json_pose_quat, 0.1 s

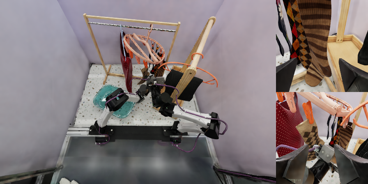R 269 -93 382, 98 9 17, 9 -100 2, 52. L 412 -154 198, 79 -57 22, -58 -81 -1, 86. Camera -169 8 973, 49 0 -87, 1 -100 1
{"right": {"position": [0.269, -0.093, 0.382], "rotation": [0.028, -0.644, -0.034, -0.763], "gripper": 0.052}, "left": {"position": [0.412, -0.154, 0.198], "rotation": [0.238, 0.594, -0.194, 0.744], "gripper": 0.086}}

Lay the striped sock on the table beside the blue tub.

{"right": {"rotation": [0.029, -0.644, -0.034, -0.764], "gripper": 0.051}, "left": {"position": [0.440, -0.166, 0.207], "rotation": [0.289, 0.553, -0.215, 0.751], "gripper": 0.087}}
